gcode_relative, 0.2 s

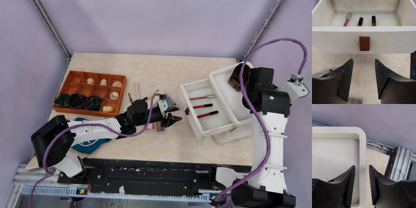R 215 -443 309, 25 -78 -58, -95 -32 1, 27. L 244 -125 200, 31 -94 -9, -95 -32 0, 40. Camera -107 -40 894, 50 1 -87, 4 -100 1

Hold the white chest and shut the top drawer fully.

T1 G91 G1 X1.3 Y-0.7 Z-1.1 A0.0 B-0.2 C0.2 S28.3
T2 G91 G1 X0.0 Y0.0 Z0.0 A0.0 B0.0 C0.0 S40.0
